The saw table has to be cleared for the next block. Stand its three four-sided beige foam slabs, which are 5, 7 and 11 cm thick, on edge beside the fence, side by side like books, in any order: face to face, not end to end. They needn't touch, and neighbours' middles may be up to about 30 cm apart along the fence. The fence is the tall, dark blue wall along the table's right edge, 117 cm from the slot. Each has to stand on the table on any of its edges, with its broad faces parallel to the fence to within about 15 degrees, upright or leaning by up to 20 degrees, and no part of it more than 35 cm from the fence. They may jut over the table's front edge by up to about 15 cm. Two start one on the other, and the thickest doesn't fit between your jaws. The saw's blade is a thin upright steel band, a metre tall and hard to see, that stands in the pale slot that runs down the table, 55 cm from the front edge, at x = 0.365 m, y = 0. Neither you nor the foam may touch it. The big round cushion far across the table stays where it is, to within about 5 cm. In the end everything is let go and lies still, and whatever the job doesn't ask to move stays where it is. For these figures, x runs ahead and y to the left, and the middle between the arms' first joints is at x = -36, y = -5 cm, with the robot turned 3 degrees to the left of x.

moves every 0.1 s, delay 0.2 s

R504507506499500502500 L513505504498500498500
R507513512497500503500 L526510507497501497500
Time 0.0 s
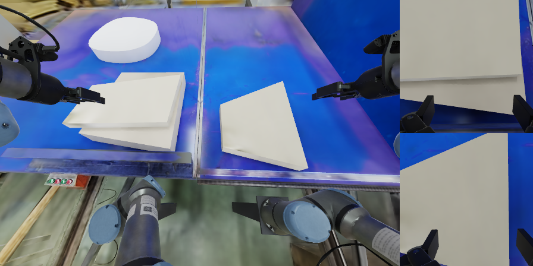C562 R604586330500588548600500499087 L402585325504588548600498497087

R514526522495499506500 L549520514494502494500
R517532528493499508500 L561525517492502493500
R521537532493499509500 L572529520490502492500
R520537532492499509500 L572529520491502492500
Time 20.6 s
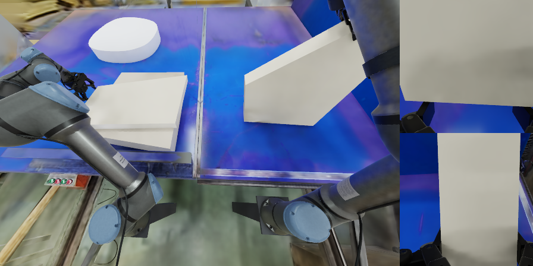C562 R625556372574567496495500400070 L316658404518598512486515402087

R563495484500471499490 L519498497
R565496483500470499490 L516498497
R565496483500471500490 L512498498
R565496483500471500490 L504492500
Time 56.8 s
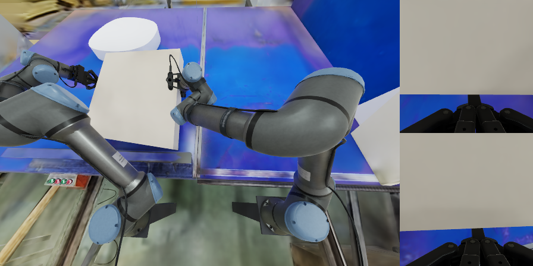C562 R464645405468578554502444583000 L330647422544581538486548414000

R496478495506499500500 L505480499504500499500
R497477495506499500500 L505480498504500499500
R497478495507499500500 L506479499504501499500
R497478494507499500500 L506479499504501499500
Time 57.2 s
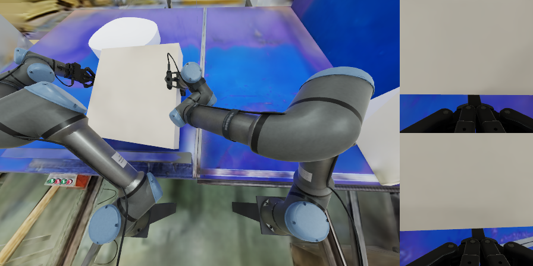C562 R464639404469575559501438579000 L330642421544579542487552416000

R497479494507499500500 L505480499504500499500
R497478494506499500500 L505480498504500499500
R497478495506499500500 L505480498504500500500
R497478495506500500500 L506480498504501500500
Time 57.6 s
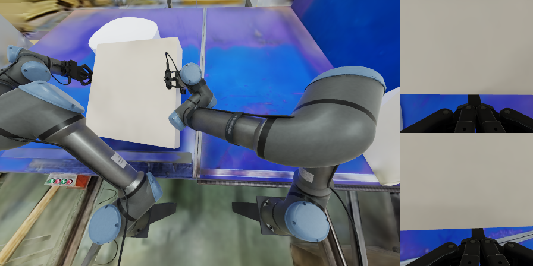C562 R465633403470570565500432573000 L331636421545577545487556418000

R497479494507499500500 L506480498504500499500
R497479493507499500500 L506480498504500499500
R497479493507499500500 L506480497504500499500
R497479493506499500500 L506480497504500499500
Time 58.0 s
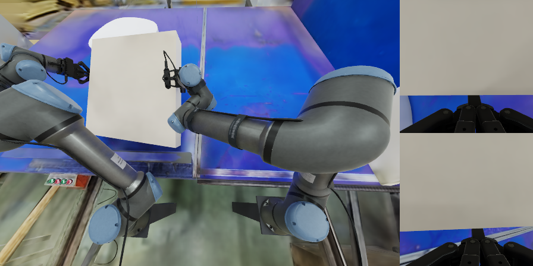C562 R466627402471565570499427568000 L332631420545575549487559421000

R497480493507499500500 L506480496504501499500
R497480491507499500500 L506480496504501499500
R497481490507499500500 L506481495505501499500
R497481489506499500500 L506481494505500499500
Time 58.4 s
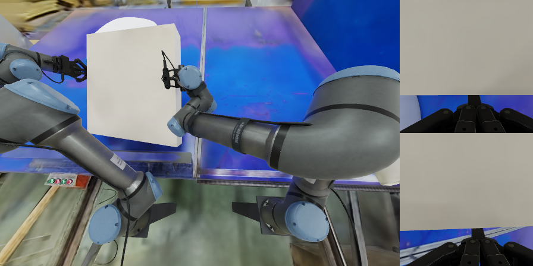C562 R466621401472560575498422562000 L333625419546572552488563423000

R498482489506499500500 L506481493504500499500
R498482488506499500500 L506481492504500499500
R498482488507499500500 L506482492504500499500
R498483488507499499500 L506483491504500499500
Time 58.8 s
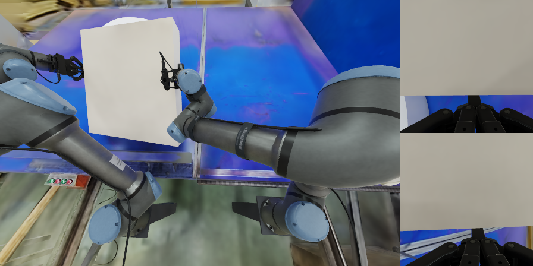C562 R467616398472554579497417556000 L334620416546569555488566426000

R498483487507499499500 L506483492504501499500
R498484486506499499500 L506483491504501499500
R498484486506499500500 L506483491505501499500
R498485486506499500500 L506484490504500499500
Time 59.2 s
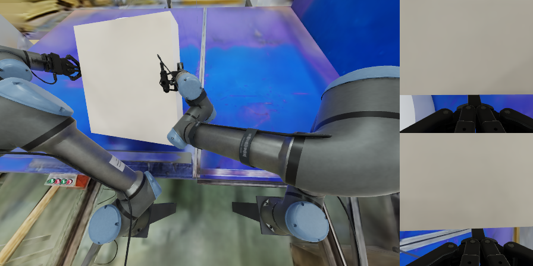C562 R468611394473548584496413549000 L335616413547566558489570429000

R498485486506499500500 L506484490504500499500
R498485485506499500500 L506484489504500500500
R498485485507499500500 L506484489505500500500
R498486485507499499500 L507485489505500500500
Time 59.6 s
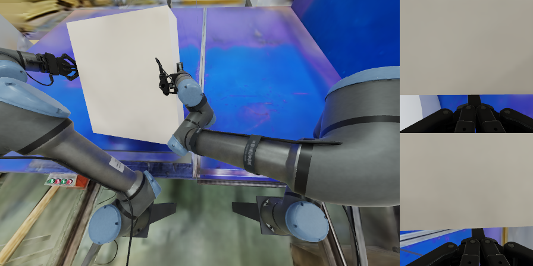C562 R469606390474542587495409542000 L336612410548563561490573432000

R498487485507499499500 L507485489504500499500
R498489488505499499500 L506487492503501499500
R497492490504498500500 L505489494
R496495494 L505493497
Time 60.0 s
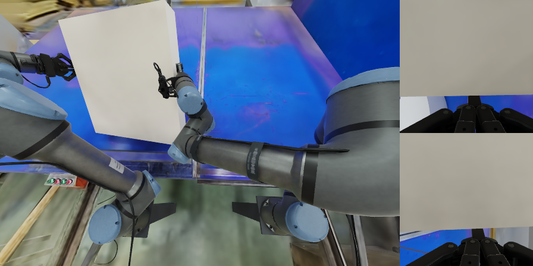C562 R470602386475535590493406534000 L337608406548560564490576436000

R496497495 L504494499
R496498497 L504496500
R496498497 L504496500
R496498497 L504496500
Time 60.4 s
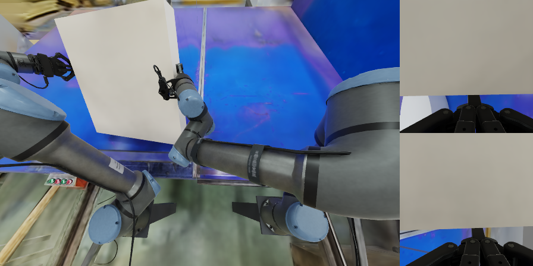C562 R470601385474533591493405532000 L337607404548560564490577437000

R496498497 L504496500
R496498497 L504496501
R496498497 L504496501
R496498497 L504496501
R496498497 L504496500
R496498497 L504496500
R496498497 L504496500
R496499497 L504496501
R496497495 L504494498502500500500
R496495493502499500500 L505493496
R497491489504499500500 L506489492504500499500
R498489486506499499500 L507487491504500499500
R498489484507499499500 L507486488505500499500
R499489484507499499500 L508486489505500499500
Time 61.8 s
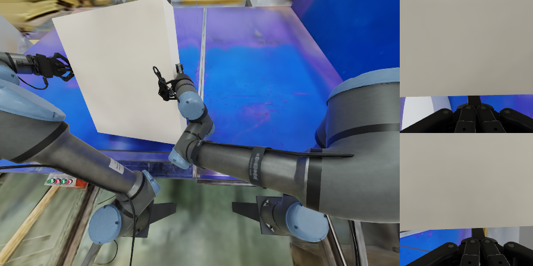C562 R471599383474530592492405529000 L338605403548558566491578438000

R499489485507498499500 L508486488505501499500
R499490485507498499500 L508486488505500499500
R499489485508498499500 L509486487505500499500
R500490484509499499500 L509486487506500499500
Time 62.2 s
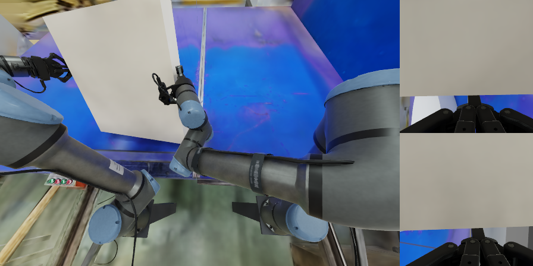C562 R472595378475522594491402520000 L339602399549553569492582443000

R501492485509498498500 L510486487506500499500
R501492485509498498500 L510487487506500499500
R503492487509498498500 L512488488506500499500
R504493487510498498500 L513488489507500500500
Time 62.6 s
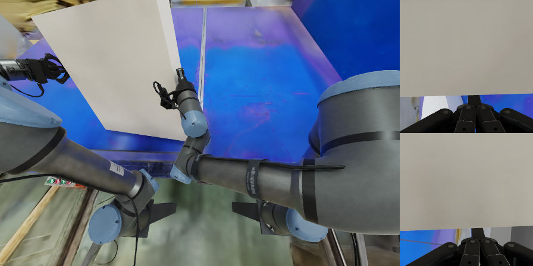C562 R474592373474511596490401509000 L341598394549548573493585448000

R505494488511498498500 L514488490507500499500
R505495488511498497500 L514489490507499499500
R506496489511498497500 L514490491507500499500
R507496490510498497500 L516492491507499499500
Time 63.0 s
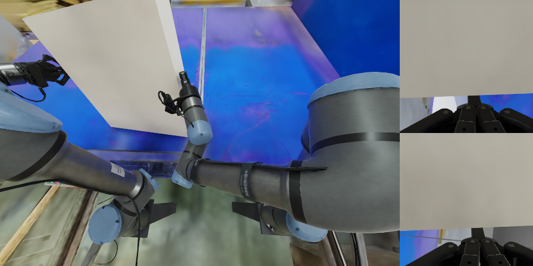C562 R477589370474499596488401496000 L344596390549542576494589455000

R508498491510498498500 L517493492507500500500
R508498492510498498500 L517494492506499499500
R509500493508498498500 L518494494505500500500
R510500494506498498500 L519495495504500499500
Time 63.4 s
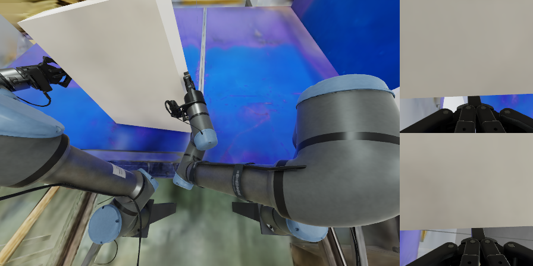C562 R482587367473488595485403483000 L349594387549535580495592462000

R511501496503498499500 L520496497
R513499498 L521496498
R512499498 L521496499
R512498498 L521496499
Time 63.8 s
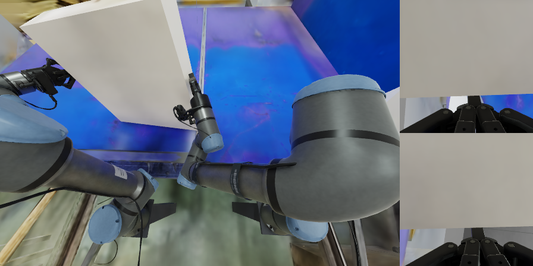C562 R487588366472481594484404476000 L354594385549532581496594465000

R512499498 L521496499
R512498498 L521496499
R513499498 L521496498
R512498498 L521497499
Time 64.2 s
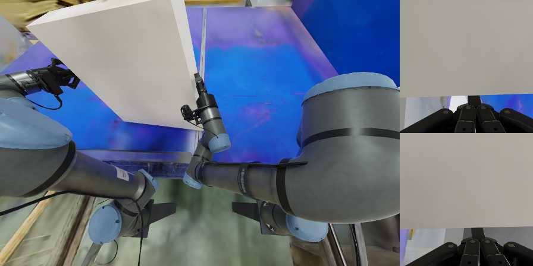C562 R493588366472481594484404476000 L360594385549532581496594465000

R512499498 L521496499500500501500
R512498498 L521497499
R512499498 L521496498
R512498498 L521497499
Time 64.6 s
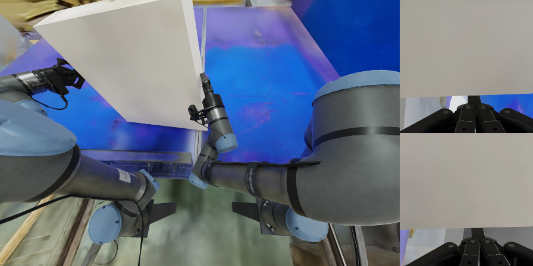C562 R499588365472481594484404476000 L366594385548532581496594465000

R512499498 L521496499
R512498498 L521496499
R513499499 L521496499
R512498498 L521496499501500500500
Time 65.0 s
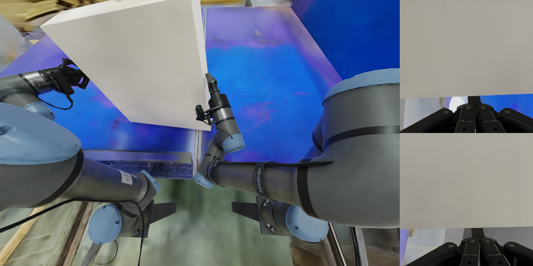C562 R505588365472481594484404476000 L371594385548533581496593465000

R513499498 L521496499
R512498498 L521496498
R513499499 L521496499
R512499498 L521497499
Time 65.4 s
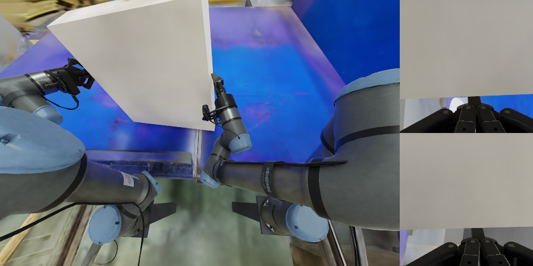C562 R510588365472481594484404476000 L377594384547532582496594465000

R512499498 L521496499
R512499498 L521496499
R513498499 L521496499
R513499498 L521496499
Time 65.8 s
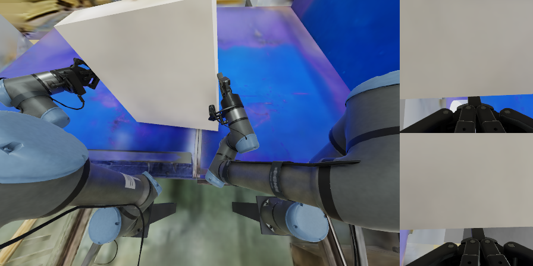C562 R516588365472481594484404476000 L383594384547533582496594465000

R512499498 L521496498
R512499498 L520496498
R512499499 L521497499
R512499498 L521496499
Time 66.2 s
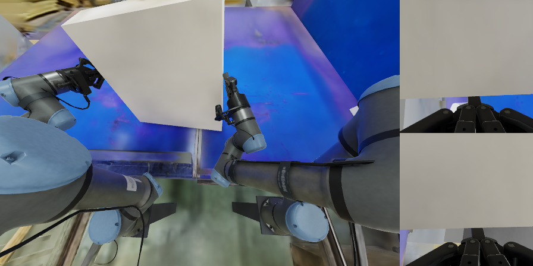C562 R522588365472481594484404476000 L389594384547533582496594465000

R513499498 L521496499
R512499498 L521496498
R509499499 L518497499
R505499499 L514496499
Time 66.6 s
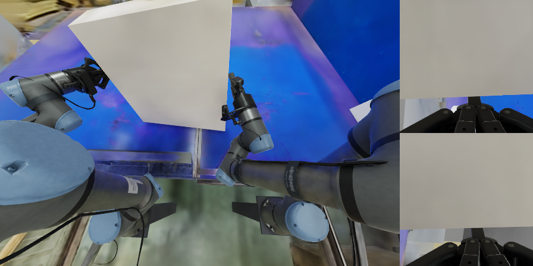C562 R528587365472481594484404476000 L395594384547533582496594465000

L509496499
R498499499 L506496499
R496500499 L504496499
R496500499 L504496499
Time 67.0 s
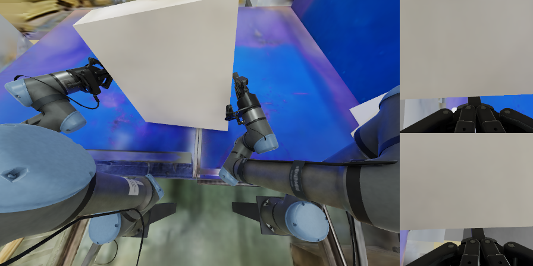C562 R531587365472481594484404476000 L398594384547533582496593465000

R496500499 L504496499
R496499499 L504496499
R496499499 L504496499
R496500499 L504496499
R496500499 L504496499
R496500499 L504496499
R496500499 L504496499
R496500499 L504496499
R496500499 L504496499
R499500499 L507496499
R502500499 L510496499
R508500499 L516497498
R511500499 L519497498
R513500498 L521497497
R513500498 L521497498
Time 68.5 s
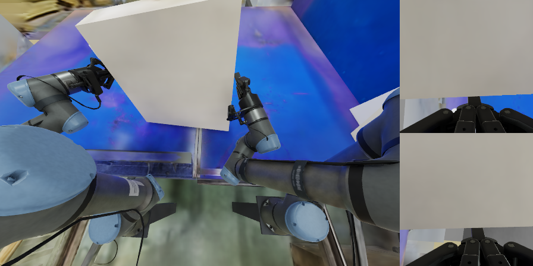C562 R534588365472481594484404476000 L401594384547533582496594465000

R513499498500498500500 L521497497
R513500499 L521497498
R513500499 L521497497
R513500499 L521497498501500500500
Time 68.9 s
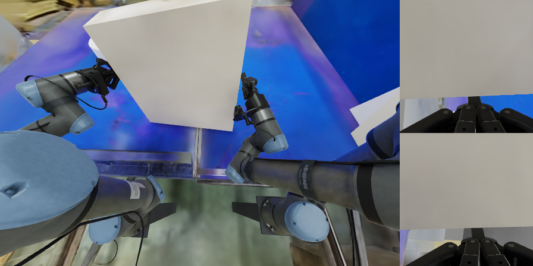C562 R540588365471481594484404476000 L407594384547533582496594465000

R513499498 L521497497
R513500498 L521497497
R513500498 L521497497
R513500499 L521497498
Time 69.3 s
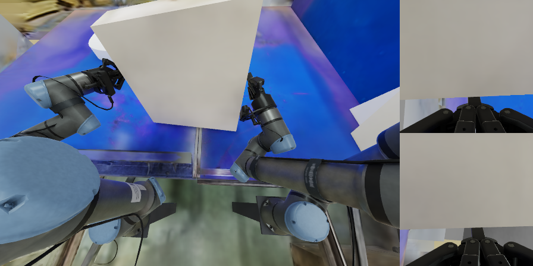C562 R546588365471481594485404476000 L413595383547533582497594465000

R513499498 L521496498
R513500498 L521497497
R513500498 L521497497
R513500499 L521497497
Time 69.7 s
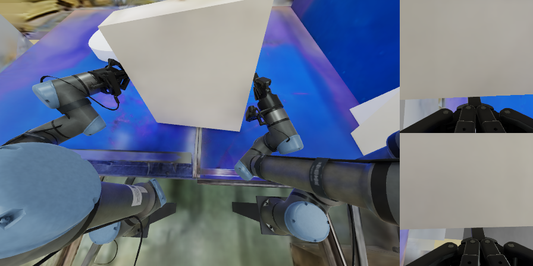C562 R552588365471481594485404476000 L419595383547533582497594465000

R513499499 L521496498
R513499498 L521496497
R513499498 L521496497
R513499498 L521496497
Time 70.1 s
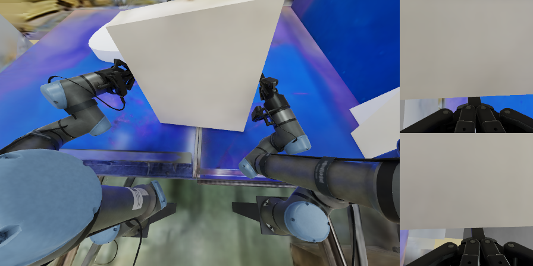C562 R558588364471481594485404476000 L425595383547533582497594465000

R513499498 L521496498
R513499498 L521496498
R513500498 L521497497
R513499498 L521497497
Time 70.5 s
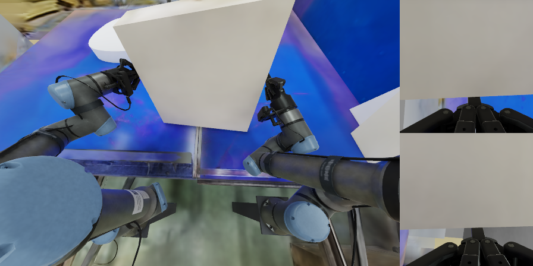C562 R564588364471481594485404476000 L430595383547533582497594465000

R513499498 L521498497
R513499498 L521497498
R513500498 L521497498
R513500498 L521497498
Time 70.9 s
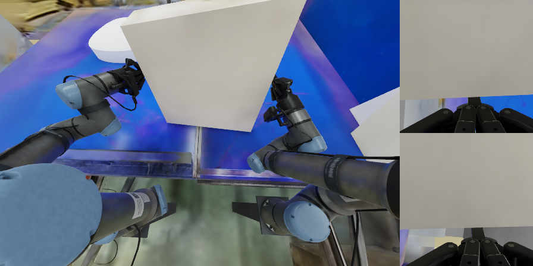C562 R570588364471481594485404476000 L437595382546533582497594465000

R513499498 L521497498
R513499498 L521497498
R513499499 L521496498
R513499498 L521496498
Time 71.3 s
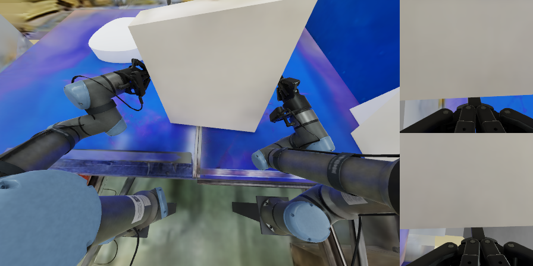C562 R576588363471481594485404476000 L443595382546533582497594465000

R513499499 L520496498
R513499498 L520497498
R513499499 L521496498
R513499499 L521496498
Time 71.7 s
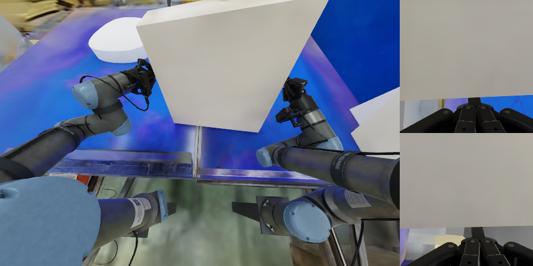C562 R582588363471481594485404476000 L449595382547533582497594465000

R513499499 L521496498
R513499498 L520496497
R513499498 L520496498
R513499499 L520496498
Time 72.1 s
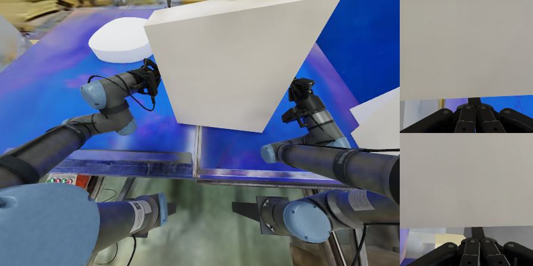C562 R588588363471481594485404476000 L455595382546533582497594465000

R513499499 L521496498
R513499499 L521496498
R513499498 L521496498
R513499498 L520496498
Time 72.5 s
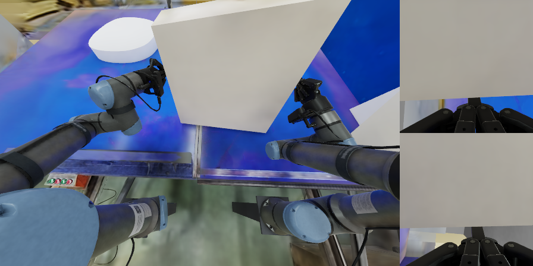C562 R594588362471481594485404476000 L461595382546533582497593465000

R513499498 L520496498501502500500
R513499499 L521496498
R513499499500500500500 L521496498
R513499498 L521496498
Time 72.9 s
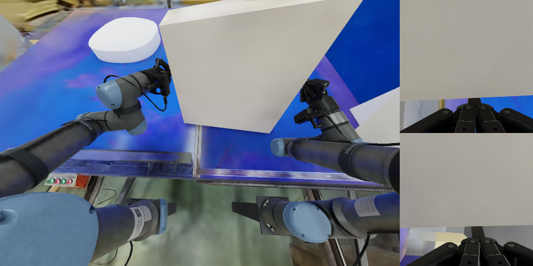C562 R599588362471481594485404476000 L467595382547533582496593465000

R513499498 L520496498
R513498498 L521496498
R513499498 L520496498
R513499498 L521496498
